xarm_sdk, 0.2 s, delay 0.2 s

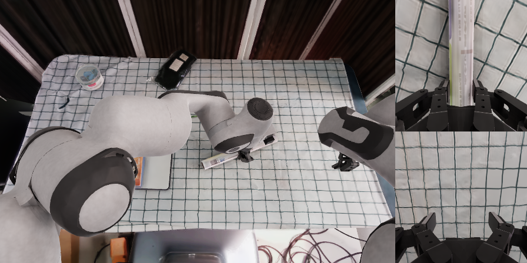R 471 -468 115, 0 0 -100, -100 -4 0, 80. L 493 -166 23, 0 1 -100, -91 -42 -1, 30. Camera 188 -27 865, 41 2 -91, 6 -100 0
right.set_servo_cartesian([470.7, -468.1, 115.0, 179.9, -0.1, -87.6])
right.set_gripper_position(800)
left.set_servo_cartesian([493.3, -166.2, 22.5, -179.7, 0.5, -65.5])
left.set_gripper_position(304)

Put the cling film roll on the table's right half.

right.set_servo_cartesian([470.7, -468.2, 114.9, 179.9, -0.1, -87.6])
left.set_servo_cartesian([493.3, -165.2, 21.2, -180.3, 0.2, -65.5])
left.set_gripper_position(523)
